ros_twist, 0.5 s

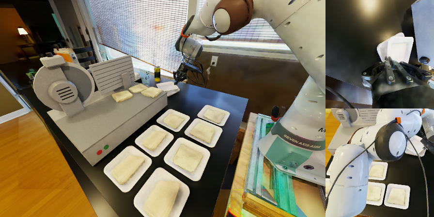R 656 -274 63, 27 38 -89, 53 71 46, 7. Camera 198 494 473, 50 -63 -59, -80 -60 -4

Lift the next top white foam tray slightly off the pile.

twist: {linear: {x: -0.024, y: 0.017, z: 0.001}, angular: {x: 0.00, y: 0.00, z: -0.38}}
gripper: {position: 0.007}
